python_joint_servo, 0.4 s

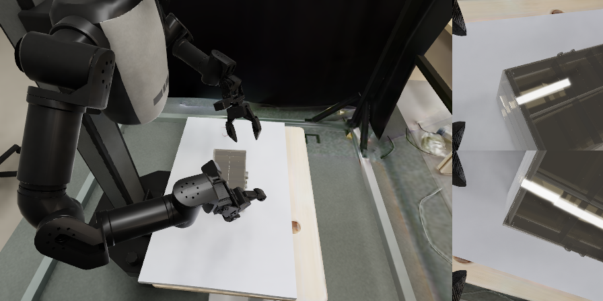R joints 7 -43 25 -109 51 -1 45, 376 -175 100, 42 37 -83, 75 38 54, 92. L joints 8 43 -26 -109 -39 3 -46, 348 134 99, 31 -49 -82, -85 25 -47, 92. Camera 331 -637 908, -6 66 -75, 100 9 0
right.servo_j([0.123, -0.756, 0.438, -1.901, 0.887, -0.022, 0.783])
right.gripper.move(0.092)
left.servo_j([0.142, 0.748, -0.453, -1.907, -0.679, 0.046, -0.802])
left.gripper.move(0.092)

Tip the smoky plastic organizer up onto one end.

right.servo_j([0.053, -0.761, 0.506, -1.855, 0.957, -0.101, 0.777])
left.servo_j([0.046, 0.732, -0.526, -1.832, -0.732, -0.042, -0.815])
